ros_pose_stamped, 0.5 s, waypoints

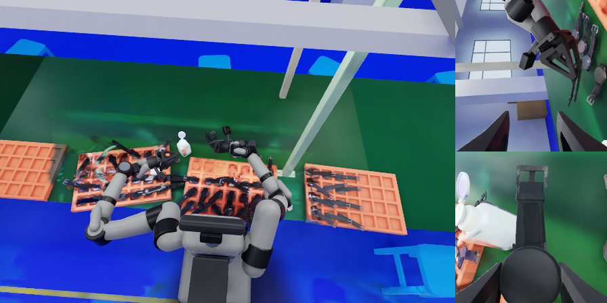R 527 77 110, 36 78 -51, 46 -62 -63, 43. L 377 233 235, 47 -87 -13, -7 11 -99, 37. Camera -126 -37 1303, 46 2 -89, 9 -100 2
right_pose: {position: {x: 0.5271, y: 0.0767, z: 0.1103}, orientation: {x: -0.858, y: -0.136, z: -0.276, w: 0.411}}
right_gripper: {position: 0.0431}
left_pose: {position: {x: 0.3769, y: 0.2333, z: 0.2353}, orientation: {x: -0.187, y: 0.728, z: -0.640, w: 0.156}}
left_gripper: {position: 0.0370}

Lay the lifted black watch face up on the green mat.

right_pose: {position: {x: 0.5518, y: 0.1133, z: 0.0633}, orientation: {x: -0.878, y: -0.241, z: -0.347, w: 0.223}}
right_gripper: {position: 0.0319}
left_pose: {position: {x: 0.3794, y: 0.2360, z: 0.2368}, orientation: {x: -0.187, y: 0.724, z: -0.643, w: 0.164}}
left_gripper: {position: 0.0380}
